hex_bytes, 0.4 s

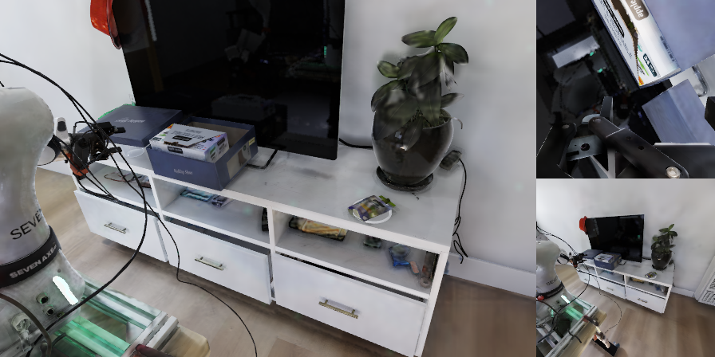R -533 520 1118, 72 26 64, -45 88 16, 84. Camera 700, -4 54 84, 100 7 0

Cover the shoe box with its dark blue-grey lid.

7F58B67878A36285B40B0
